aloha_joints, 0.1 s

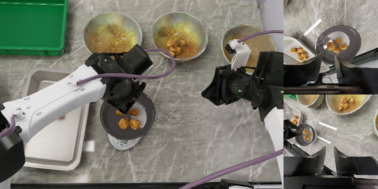R joints -8 71 55 -40 -33 -14, 293 -260 161, 54 48 -69, 38 -87 -31, 29. L joints -50 115 97 -58 -2 -13, 269 -7 98, 18 -16 -97, -59 -81 3, 43. Camera 3 -10 848, 37 -8 -93, -2 -100 8
[-0.864, 2.007, 1.694, -1.007, -0.027, -0.224, 0.52, -0.146, 1.239, 0.965, -0.706, -0.582, -0.239, 0.36]

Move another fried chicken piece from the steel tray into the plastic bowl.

[-0.715, 1.785, 1.525, -1.073, 0.009, -0.037, 0.52, -0.146, 1.239, 0.965, -0.706, -0.582, -0.239, 0.36]
